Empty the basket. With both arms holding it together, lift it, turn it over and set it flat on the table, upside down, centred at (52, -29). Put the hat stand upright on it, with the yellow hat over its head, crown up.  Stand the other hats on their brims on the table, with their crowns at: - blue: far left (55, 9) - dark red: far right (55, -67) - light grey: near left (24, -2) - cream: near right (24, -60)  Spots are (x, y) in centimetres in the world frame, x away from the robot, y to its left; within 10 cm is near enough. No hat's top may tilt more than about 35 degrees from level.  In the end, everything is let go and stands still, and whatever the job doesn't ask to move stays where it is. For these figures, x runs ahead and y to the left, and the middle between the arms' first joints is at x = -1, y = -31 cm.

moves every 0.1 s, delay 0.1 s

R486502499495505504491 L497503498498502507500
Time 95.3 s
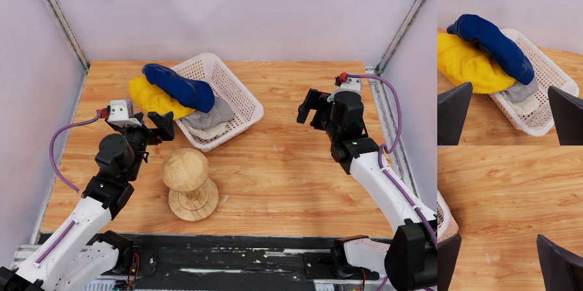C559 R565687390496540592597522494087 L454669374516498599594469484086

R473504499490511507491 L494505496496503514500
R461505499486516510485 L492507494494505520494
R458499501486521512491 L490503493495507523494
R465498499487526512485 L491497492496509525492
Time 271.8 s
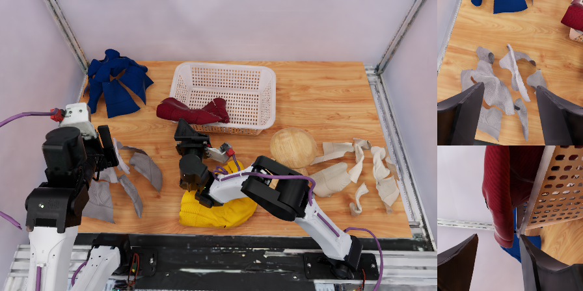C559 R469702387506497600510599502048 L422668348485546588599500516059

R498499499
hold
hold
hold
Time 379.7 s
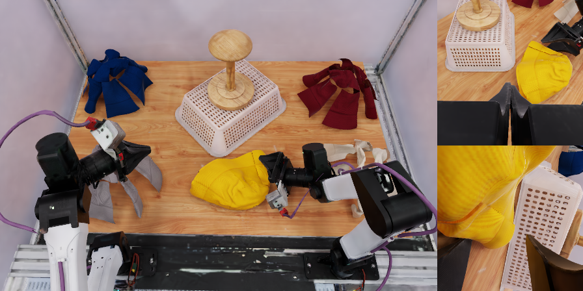C559 R530729365417547529459412523062 L455663344575516564564500424000

R488498505
R490498503
R493498503
R494498503
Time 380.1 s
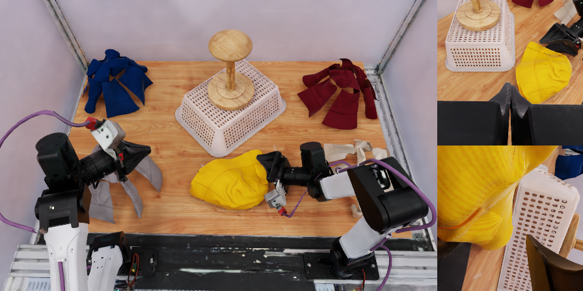C559 R528729366416546528459411521062 L455663344575516564564500424000

R494498503
R494498503
R495498503
R497498503
R499499502
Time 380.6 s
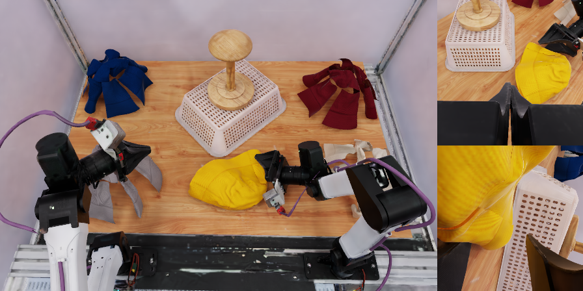C559 R526728366415545528459411521062 L455663344575516564564500424000

hold
hold
hold
hold
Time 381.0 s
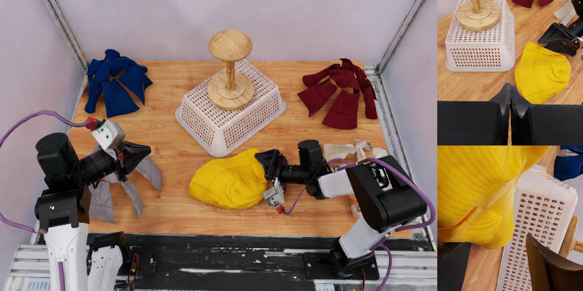C559 R526728367415545528460411522062 L455663344575516564564500424000

hold
hold
hold
L503515499497502504514
L506530497494504509508
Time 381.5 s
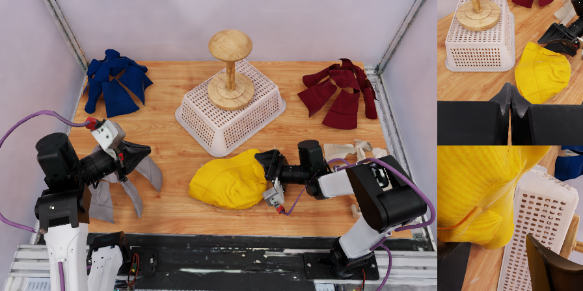C559 R526728367415545527460411522062 L455663344575516564564501423000

L507537497492505511507
L506545497490504514500
L505549497490504516505
L504545496492503515506
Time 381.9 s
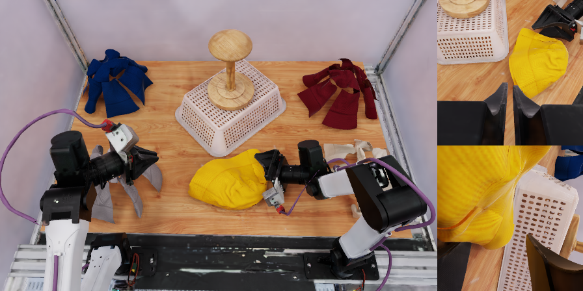C559 R526728367415545527460411522062 L458672343578527557559501419007

L503547496492503516510
L502547497492503517507
L502542498493503515505
L502545498492504516507
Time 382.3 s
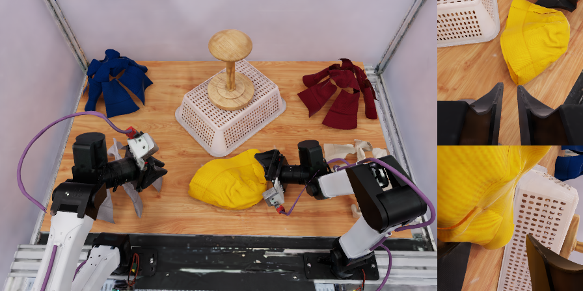C559 R526728367415545527460411522062 L461685341576542549553501415017

L501545498492504516506
L502540497494505515505
L502541497494505515507
L503541499494506515506
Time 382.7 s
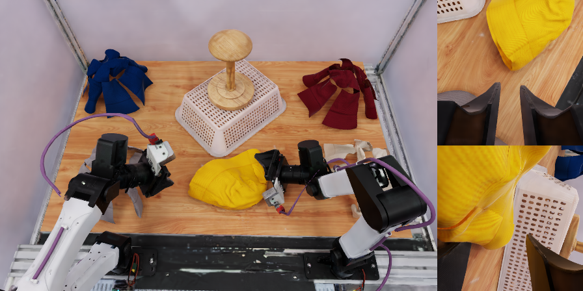C559 R526728367415545527460411522062 L464699339572558539548499412023

L503536500496505513500
L504538504498504510500
L505538506501502507500
L504526507504501504500
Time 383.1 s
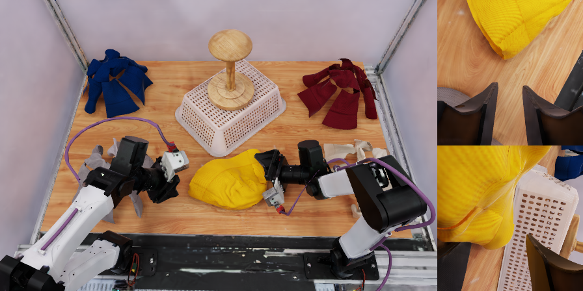C559 R526728367415545527460411522062 L465713338566570528543495410028

L507526510505501501500
L508526513506499499500
L508522512505499498500
L511519512504499498500
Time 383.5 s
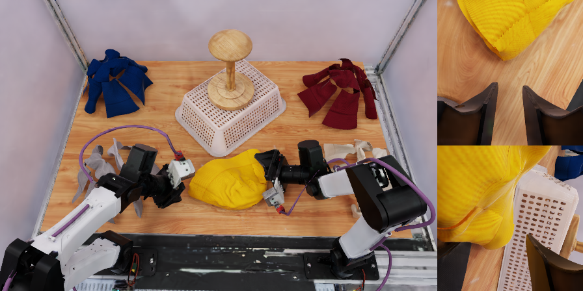C559 R526728367415545527460411522062 L466724338564572527541497409028

L515512516505499498500
L514505515506499497500
R502499499502499507500 L515501514504498498500
R504498498504498513500 L515496515504497497500
